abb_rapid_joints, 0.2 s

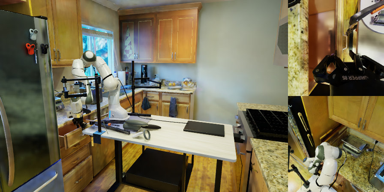R joints 9 34 50 -147 -72 129 33, 185 281 -56, 21 -34 -92, -98 -1 -22, 50. Camera -934 1558 578, 36 -91 -20, -93 -37 0
MoveAbsJ [8.6,33.9,49.6,-146.7,-71.7,129.2,33.1], vmax, fine, tool0;
g_MoveTo 50.2;

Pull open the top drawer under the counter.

MoveAbsJ [8.7,34.8,49.2,-146.3,-71.7,129.4,33.0], vmax, fine, tool0;
g_MoveTo 50.4;
